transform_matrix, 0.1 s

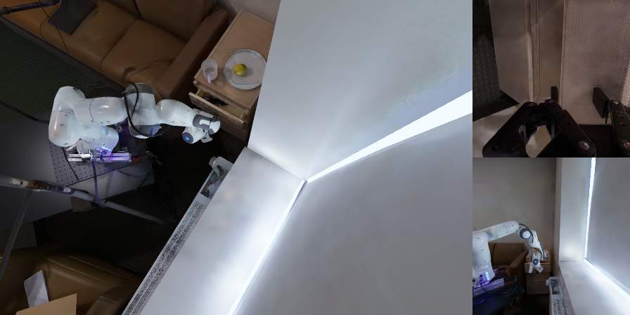R 603 13 -157, 53 46 -71, 53 47 70, 50. Camera 535 -617 1452, 7 21 -98, 95 -32 0
matrix: -0.662 0.533 0.527 0.603 0.749 0.474 0.463 0.013 -0.003 0.701 -0.713 -0.157; gripper: 0.050

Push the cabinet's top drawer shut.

matrix: -0.644 0.538 0.544 0.640 0.765 0.457 0.454 0.035 -0.004 0.709 -0.705 -0.166
